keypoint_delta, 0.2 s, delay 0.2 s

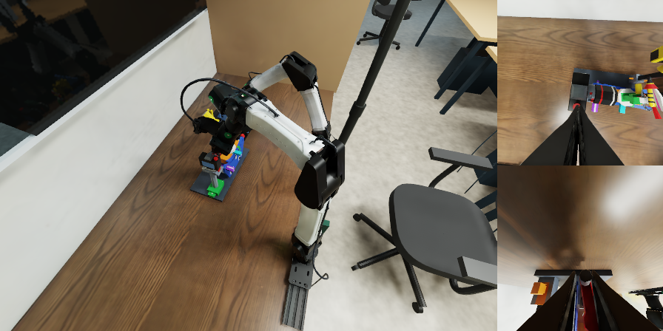R -28 752 767, -20 87 -46, 93 1 -37, 22. L -109 527 476, -48 87 12, 26 1 97, 0. Camera 782, 0 79 62, 100 0 0

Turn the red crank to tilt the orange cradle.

R500503500505500497496499501 L500500500
